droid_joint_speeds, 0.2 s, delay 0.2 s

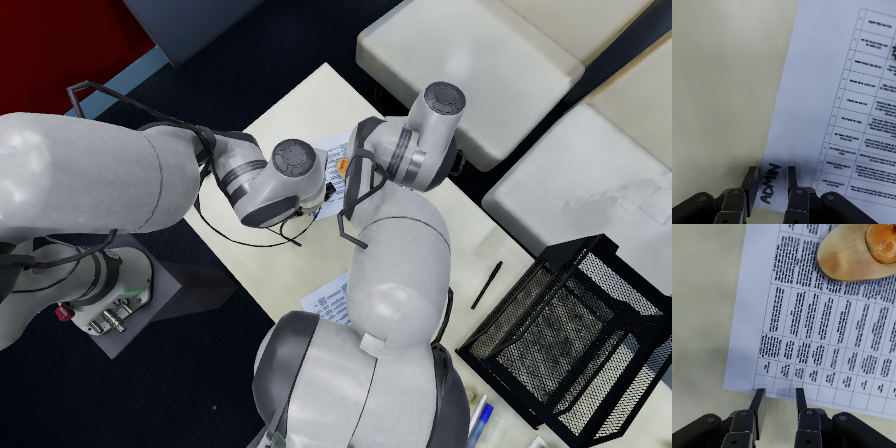R joints 20 51 1 -80 -1 132 -141, 687 -44 28, 1 2 -100, 32 95 2, 28. L joints -42 24 12 -135 -14 159 -91, 451 68 14, 3 0 -100, 96 -29 3, 29. Camera 340 -113 852, 14 12 -98, 67 -75 0

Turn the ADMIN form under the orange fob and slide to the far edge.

[0.00, 0.00, 0.00, 0.00, 0.00, 0.00, 0.00, 0.68, 0.00, 0.06, 0.00, 0.12, 0.00, -0.06, -0.02, 0.68]
